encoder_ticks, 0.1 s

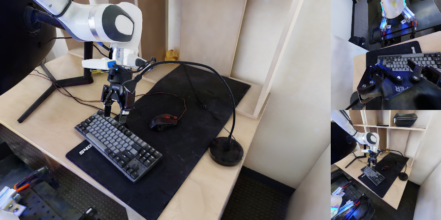R joints 10 16 -9 -122 -9 103 16, 404 -41 143, -56 -19 -80, 12 94 -31, 87. Camera 88 -464 609, 62 44 -65, 58 -82 0
2160,2224,1940,655,1946,3225,2232,87

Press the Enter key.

done
